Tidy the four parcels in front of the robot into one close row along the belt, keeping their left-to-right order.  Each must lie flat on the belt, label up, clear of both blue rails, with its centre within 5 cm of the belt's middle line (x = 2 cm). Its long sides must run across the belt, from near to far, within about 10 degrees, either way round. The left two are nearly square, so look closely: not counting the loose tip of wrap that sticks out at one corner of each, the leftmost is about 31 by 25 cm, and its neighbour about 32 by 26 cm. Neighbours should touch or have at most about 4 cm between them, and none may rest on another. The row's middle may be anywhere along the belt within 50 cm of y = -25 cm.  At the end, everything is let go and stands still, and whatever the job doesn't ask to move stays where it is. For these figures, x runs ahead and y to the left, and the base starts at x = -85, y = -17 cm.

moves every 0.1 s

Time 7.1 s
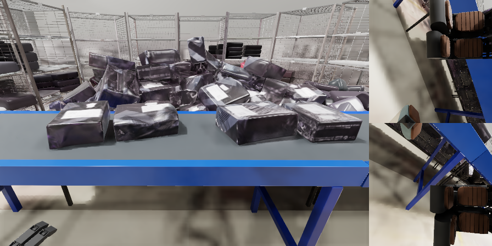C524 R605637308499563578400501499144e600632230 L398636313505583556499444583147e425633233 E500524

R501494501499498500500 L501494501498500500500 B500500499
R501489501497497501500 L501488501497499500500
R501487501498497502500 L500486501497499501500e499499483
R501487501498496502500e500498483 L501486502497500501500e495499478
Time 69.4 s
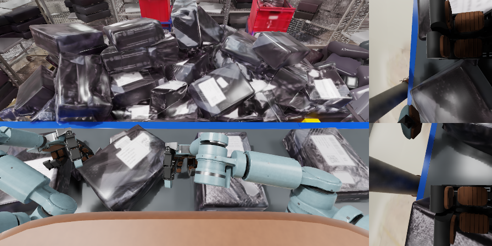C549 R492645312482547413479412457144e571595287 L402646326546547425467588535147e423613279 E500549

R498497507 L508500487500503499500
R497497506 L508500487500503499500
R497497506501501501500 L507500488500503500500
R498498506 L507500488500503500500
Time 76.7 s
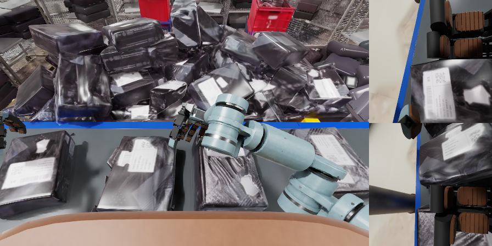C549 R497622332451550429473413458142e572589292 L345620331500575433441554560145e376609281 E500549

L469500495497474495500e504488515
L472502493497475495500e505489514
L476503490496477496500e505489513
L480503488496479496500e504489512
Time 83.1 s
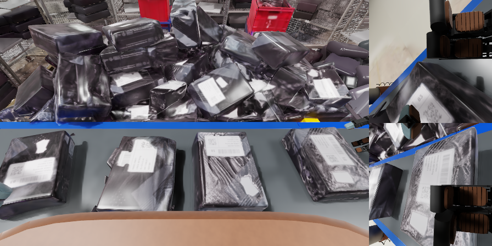C549 R665641352415549521455413521142e652586268 L326643319558558442427568495145e382607286 E500549

R497514501499501500500 L502514500499500500500
R498513501 L502513500
R493507500499500499500 L505507500499501500500
R488502498 L508501501
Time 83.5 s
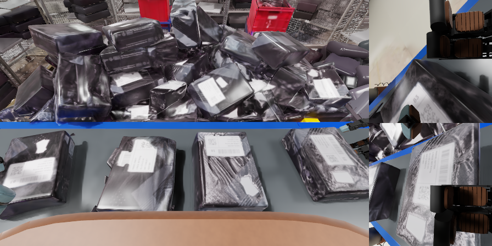C549 R663645353416550521455414522142e650588269 L327647319557557441427568495145e384609285 E500549

R485500499498499499500 L509499502500501499500
R486500498 L509500502
R486500499 L508500501501501500500
R486500499499499500500 L509499501
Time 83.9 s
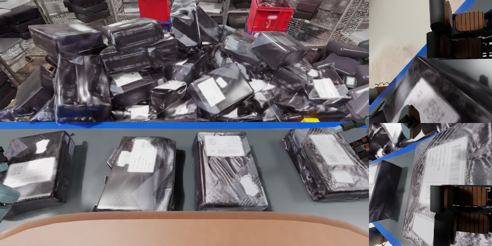C549 R657645352416551520454415524144e649589269 L330647320557557441427568496146e386610285 E500549

R486500499498499499500 L509500501500501500500
R486500499 L509500502500502500500
R490500499 L506500501
R490499499499500500500 L506500501
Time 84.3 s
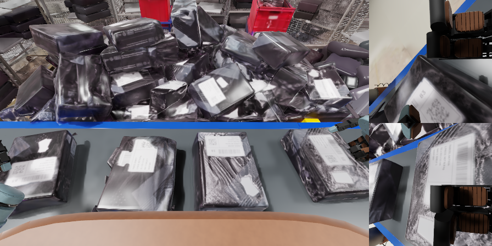C549 R652645352417552519453416525145e648590270 L333646320555558440427568498147e389610284 E500549

R487499497 L507500501500501499500
R485499497499499500500 L508499501
R486500497 L508499500500501500500
R486500497499499500500 L507500500
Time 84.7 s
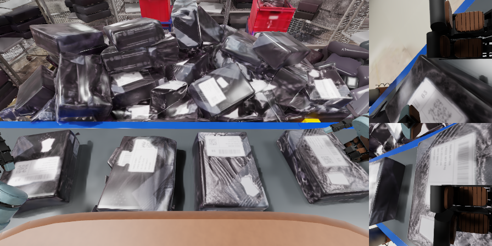C549 R647645351417552519453416526145e647590271 L336646320555558439427568499147e390611284 E500549

R486500497e493506503 L507500501499502500500
R485499497498500501500e492507504 L508500501
R484500497 L508500501
R490500499 L505500500
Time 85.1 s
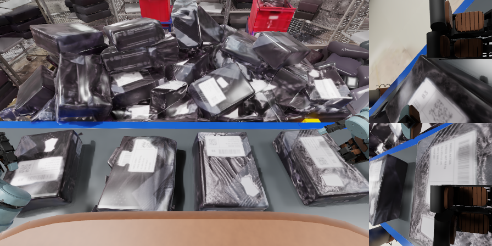C549 R641645349417553517453416528145e645593272 L339646321554557438427568499147e392611284 E500549

R490499498 L505499500500501499500
R487499497 L507499500500502499500
R486499497499499501500 L507500501e509499503
R486499497 L508500501500501500500e510498503
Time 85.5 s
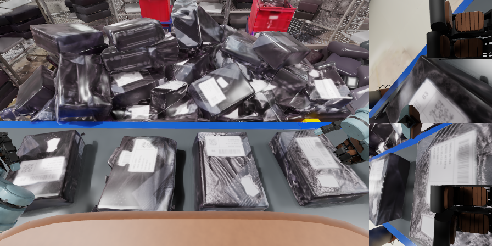C549 R636645348416552516453416529145e643594273 L341646321553557437427568501147e394612284 E500549

R486499497 L509499501500502500500
R485499496499499501500 L508500500
R486500496 L507500500
R486499497 L507500501499501499500
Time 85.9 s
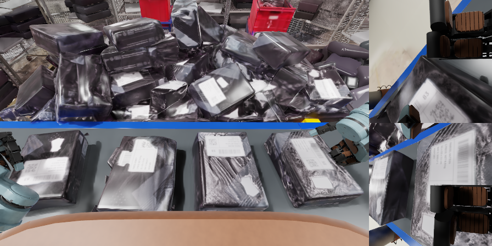C549 R630644347416552516454416529145e642595274 L344646321552557436427568502147e397612284 E500549

R490499498 L505500501
R490499498499500501500 L505499500
R488499496 L507499500500501500500
R485499496499500501500 L508499501500502500500
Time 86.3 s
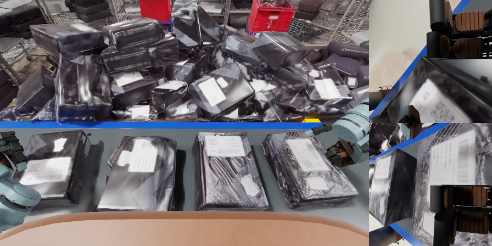C549 R626644345415551516455416530145e640596274 L347646321551556435428569503147e398612285 E500549

R485499496 L508499501
R486499497499500501500 L508500500500501499500
R486499497 L508500500
R486499496499500502500 L507499501499502499500
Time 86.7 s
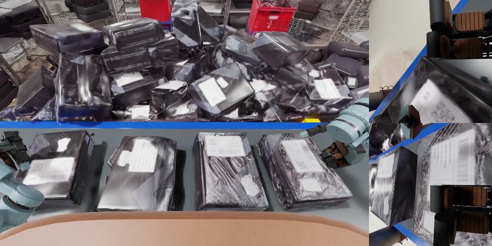C549 R620644344415550515456416532145e638597276 L350646321550556434428569504147e400612284 E500549

R485499496 L507499501
R490499498 L505499500e508497503
R490499497500500501500 L506500500e508497503
R488499496 L508499501500501499500
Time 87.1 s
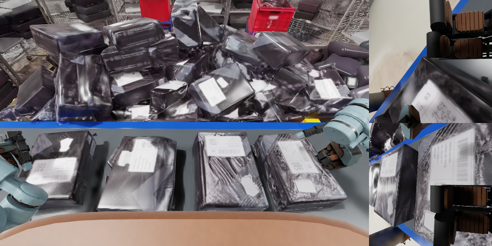C549 R615644342414549516458415532145e636598276 L352646321550555433428570504147e403612285 E500549

R486499496499500501500 L508499501
R485498496499500502500 L507499501500501499500
R485498496 L507499500
R486499496499500501500 L508499500500501499500
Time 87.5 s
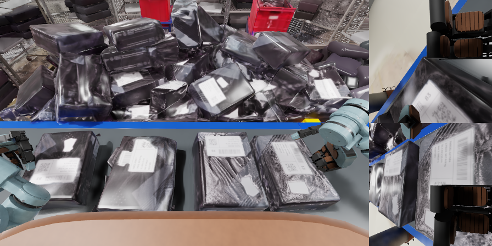C549 R609643341413548516459415534145e634599278 L355645321549554432429571505147e404611285 E500549

R486499496499501502500 L508499500500501498500
R486499496 L507499501500501498500
R490499497 L505499501
R490499498 L505499500
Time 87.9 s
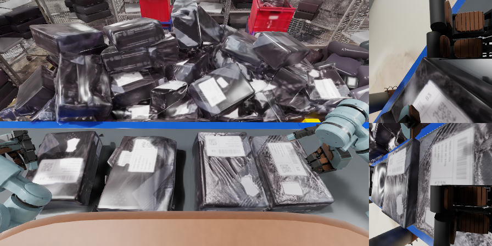C549 R605643339413546516461415534145e631600278 L357645322549553431431572506147e405611285 E500549

R487499499500499501500 L506499500499501499500
R485499499 L507499500
R485499499 L507499501500501499500
R484499498500498501500 L507499501
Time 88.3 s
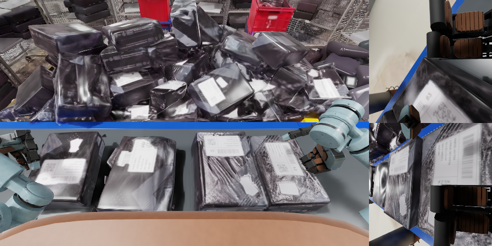C549 R599643339412545516462414534145e629601280 L360645322549552430432573506147e407611285 E500549

R484499498 L507499500499501499500e508496503
R485499499e497497504 L507499500499502499500e508496503
R485499499500499501500e498496504 L508499502
R491499499 L505499501500500499500
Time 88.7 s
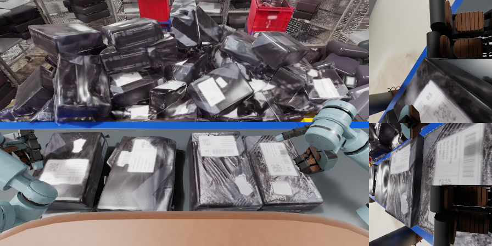C549 R593643338412545515462414534145e627600281 L363644322548551429432573507147e409610286 E500549

R490499499501498501500 L505499500500501498500
R487500498501497501500 L506499500
R485499497500497501500 L507499501499501499500
R485499497500497501500 L507499500
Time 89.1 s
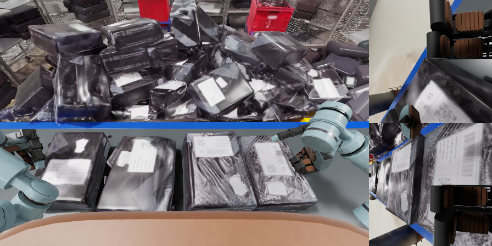C549 R588642338411543512462413532145e625601282 L365644322548550428434574507147e410610286 E500549

R485499498501496501500 L507498500500501499500
R485499498501496500500 L507499500500502498500
R485499498501497500500e498496504 L507499501
R485499498501497501500e498495504 L506498501499501499500
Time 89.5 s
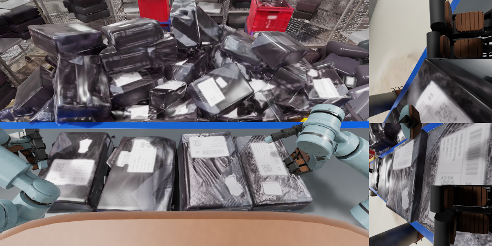C549 R583642337410543509461413529145e623600283 L368644322548548427435576508147e411609286 E500549

R491499498 L505499500
R502498499 L498499500
R509497499 L493498500500500502500
R513497500 L492498500500500503500
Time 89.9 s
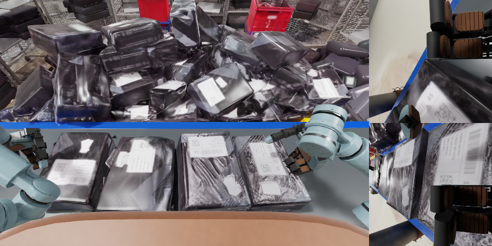C549 R584641336410543507461412528145e625600283 L368643323547548426435576508147e411609287 E500549

R514497500 L492498499500500503500
R514497500500501499500 L491498499500500503500
R514497499 L491498499500500503500
R514497499 L491498499500500503500
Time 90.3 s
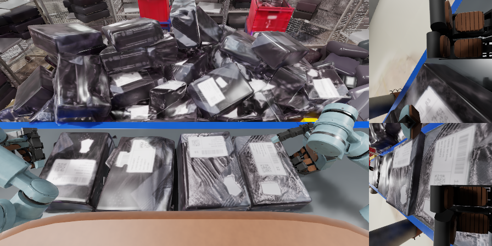C549 R589640336410543507460413528145e628599282 L364643322545550426432573508147e410609287 E500549

R510498500 L494499499
R505494499501499500500 L498494500
R502488497502497500500e509491500 L500489500500499501500
R502486497502496500500e510490501 L500487500
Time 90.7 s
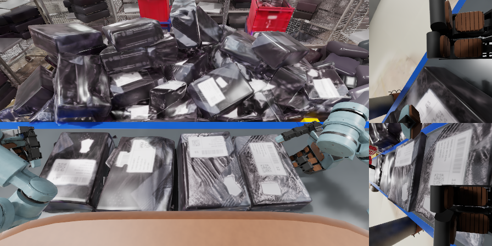C549 R591638335410543505460412526145e631598281 L363640322544551426431572508147e409609287 E500549

R503486497502496500500 L500487500502500501500
R502486497502496500500 L500487500
R502486497502496500500 L501487499501499501500
R502486497502497500500 L501487500
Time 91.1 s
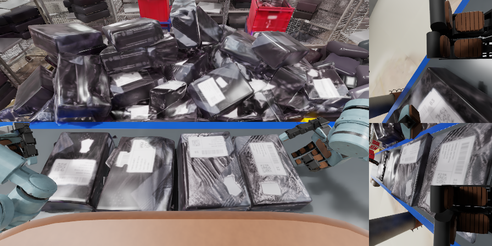C549 R591632334409543501459411521145e634595281 L363635322544553428430571509147e409607289 E500549

R501491498 L500492500
R501491498501498501500 L500491500502499501500
R501488497501496501500 L501488500
R502486497502496500500 L501487500
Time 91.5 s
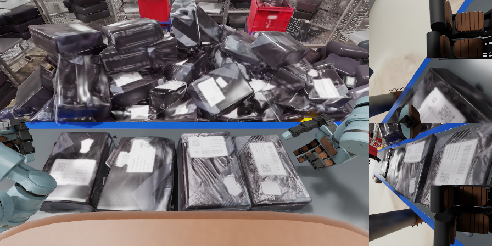C549 R592627332409542497458411517145e635593281 L363630322545555429429570509147e409605291 E500549

R502485497502496500500e508490501 L501487500501499501500
R501486497502496500500e508489501 L501487500
R502486498502496500500 L501487500502500501500
R502486497502496500500 L500486500
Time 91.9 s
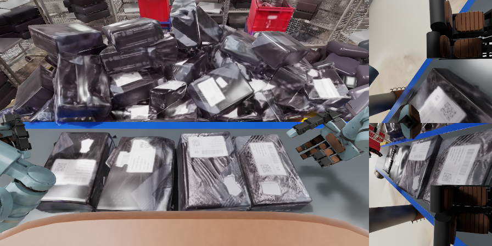C549 R592621331410542492457410512145e638590281 L364625321544556430428569510147e409603292 E500549

R501490498 L500491499
R500496499 L500496500
R500498500
hold
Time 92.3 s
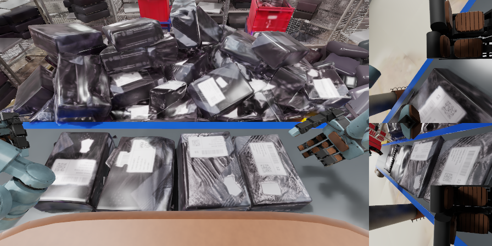C549 R593620330410542492457410511145e638589281 L364623321544557431428568510147e408602293 E500549

hold
hold
hold
hold
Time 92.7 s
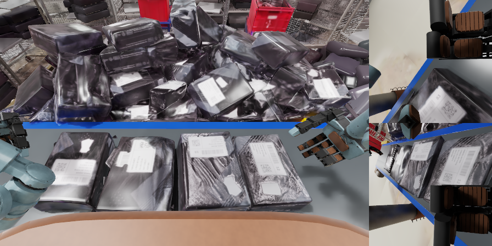C549 R593620330410542492457410511145e638589281 L364623321544557431428568510147e408602293 E500549

hold
hold
hold
hold
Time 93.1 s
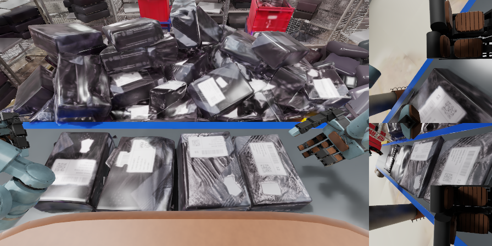C549 R593620330410542492457410511145e638589281 L364623321544557431428568510147e408602293 E500549

hold
hold
hold
hold
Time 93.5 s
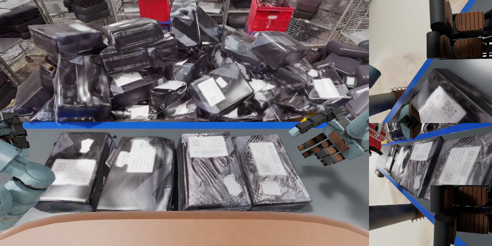C549 R593620330410542492457410511145e638589281 L364623321544557431428568510147e408602293 E500549

done
